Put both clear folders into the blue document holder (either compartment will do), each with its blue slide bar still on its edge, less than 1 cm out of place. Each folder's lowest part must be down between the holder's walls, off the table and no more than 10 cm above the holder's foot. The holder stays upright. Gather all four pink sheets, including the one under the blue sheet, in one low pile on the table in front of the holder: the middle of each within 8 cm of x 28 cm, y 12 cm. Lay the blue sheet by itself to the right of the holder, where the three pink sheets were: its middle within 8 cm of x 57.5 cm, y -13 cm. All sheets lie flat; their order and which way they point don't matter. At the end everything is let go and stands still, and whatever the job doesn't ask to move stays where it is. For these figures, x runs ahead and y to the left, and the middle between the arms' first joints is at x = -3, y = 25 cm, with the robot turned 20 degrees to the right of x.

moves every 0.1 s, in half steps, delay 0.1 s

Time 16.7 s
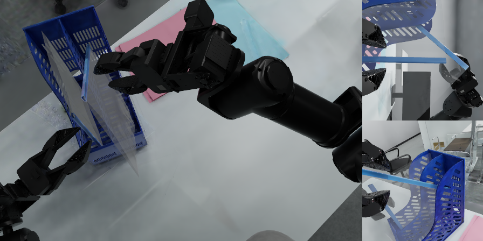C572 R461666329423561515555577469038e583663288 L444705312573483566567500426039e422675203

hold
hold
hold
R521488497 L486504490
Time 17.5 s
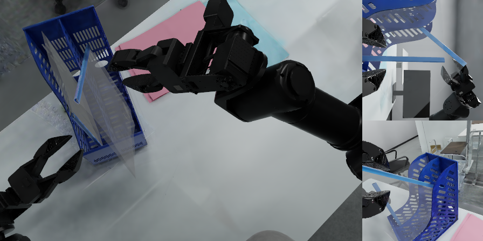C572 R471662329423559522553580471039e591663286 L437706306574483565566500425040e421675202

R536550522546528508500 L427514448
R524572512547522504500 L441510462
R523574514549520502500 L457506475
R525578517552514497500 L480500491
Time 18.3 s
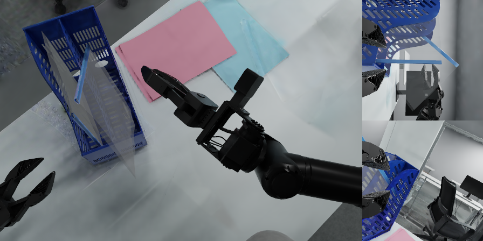C572 R483680341432515572548583529039e607675265 L423709295573484566567500426040e421675202

R526582527550490476500
R528580528549484471500
R529582530545482468500
R528574534540478465505
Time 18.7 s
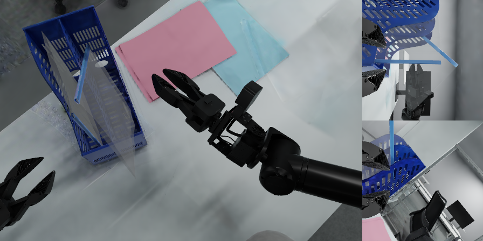C572 R488695346426501567556556561039e609675263 L423709295573484566567500426040e421675202

R527572534537476460505
R527568534535472459505e499484527
R525570531529470458500e495484528
R528568536524472455500
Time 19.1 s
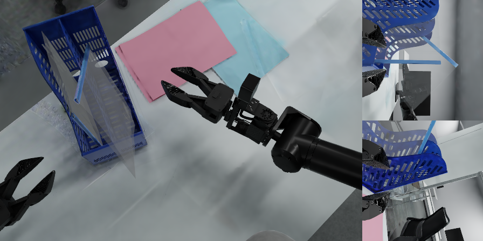C572 R492710351414507551551521583044e608672269 L423709295573484566567500426040e421675202

R526564536520470454500
R525562533516468453500
R525564533512468452500
R524562535508470451500
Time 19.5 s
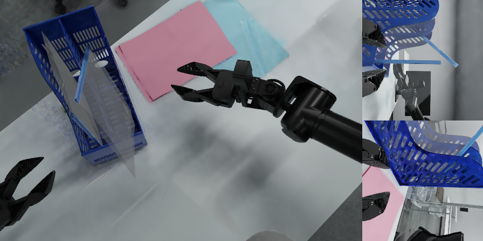C572 R496724356411529534535497594045e606667276 L423709295573483566567500426040e421675202

R521562532505472450500
R515556529501472449500
R515556529498474450500
R510540525499480463500e424484532
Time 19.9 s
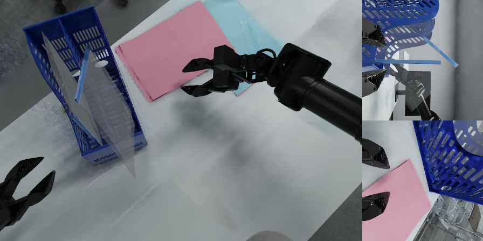C572 R502740362424564514506486599045e595660288 L423709295573483566567500426040e421675202

R510532519499486471500
R508516510498494485500
R500502506
hold
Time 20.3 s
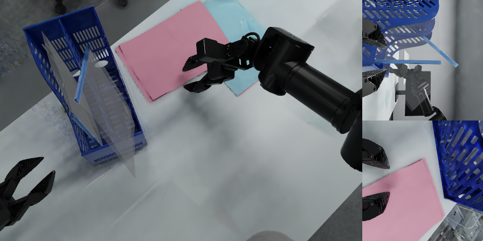C572 R503745364435576507495486599045e584657292 L423709295573483566567500426040e421675202

hold
hold
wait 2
R500504502
R499508504
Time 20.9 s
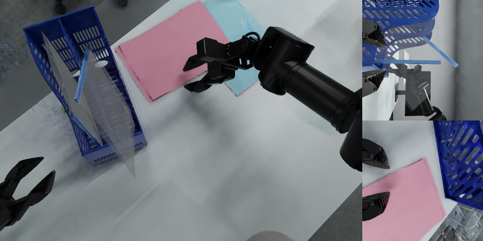C572 R503745365435576507495487599045e583657292 L423709295573483566567500426040e421675202

R497510503
R499508504
R499508504
R499510504
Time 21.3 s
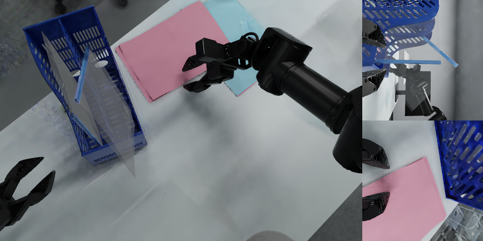C572 R503747365435576507495487599045e580658292 L423709295573483566567500426040e421675202

R497510503500502500500
R499508504
R501508502
R502510500
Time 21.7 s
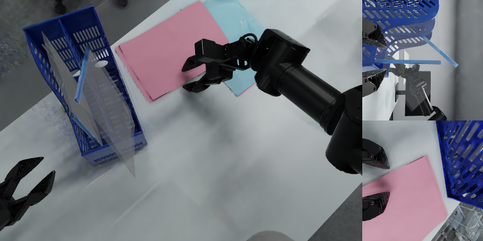C572 R502749366435576508496487599045e577658292 L423709295573483566567500426040e421675202

R500512500
R500512500
R500510500
R502512500
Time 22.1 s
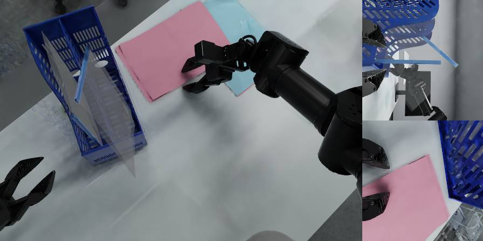C572 R502750366435576508496486599045e574659292 L423709295573483566567500426040e421675202

R504514499
R500500500500500500500
R500500500
hold
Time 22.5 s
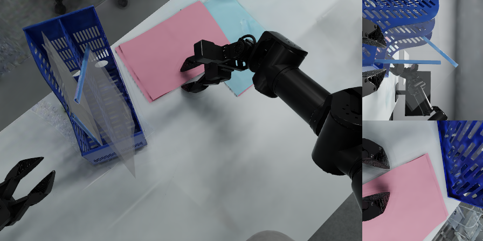C572 R501750367435575508496486599045e571659292 L423709295573483566567500426040e421675202

hold
hold
hold
R500502500500500500460
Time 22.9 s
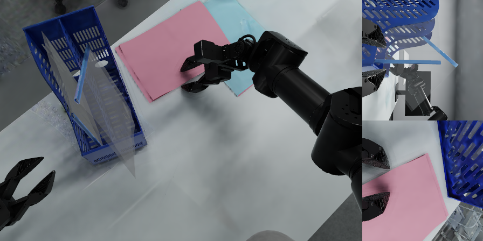C572 R501750367435575508496486599045e571659292 L423709295573483566567500426040e421675202

R500502500500500500460
R502502500500500500465
R506502501500502500483
R505504497500500500490
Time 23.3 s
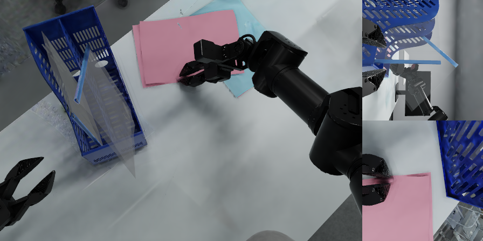C572 R501750367434575508495486599011e570659292 L423709295573483566567500426040e421675202

R503504497500500500491
R502504499498500500491
hold
Re508500500
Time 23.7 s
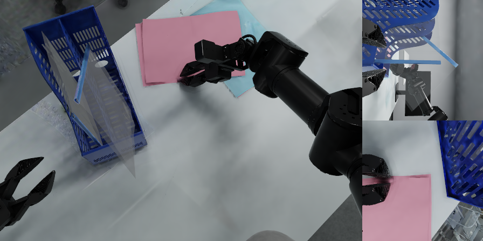C572 R501750367434575508496486599010e570659291 L423709295573483566567500426040e421675202

Re512502501
Re513502499
Re512500501
Re512500501
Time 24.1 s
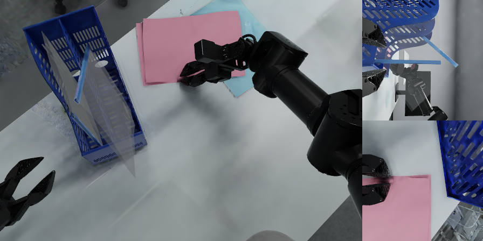C572 R501750367434575508496486599010e569659291 L423709295573483566567500426040e421675202

Re512500501
Re512500501
Re512500501
Re514500502
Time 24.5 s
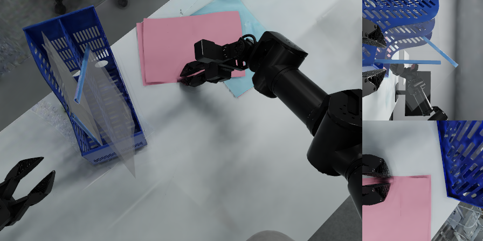C572 R501750367434575508496486599010e569659291 L423709295573483566567500426040e421675202

Re514500502
R505488487e577504499
R511472474e618502497
R520464437e649500482
